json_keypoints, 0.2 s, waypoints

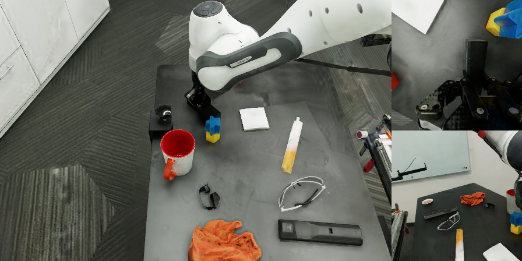R 602 -364 41, 0 -1 -100, 78 62 0, 28. Camera 660 328 869, -3 -58 -81, -100 5 0
{"arm": {"points": [601.8, -363.3, 160.9, 583.4, -379.1, 40.9, 621.0, -349.2, 40.9]}}

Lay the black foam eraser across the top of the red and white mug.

{"arm": {"points": [600.8, -362.9, 162.6, 592.9, -369.2, 42.6, 608.5, -356.7, 42.6]}}
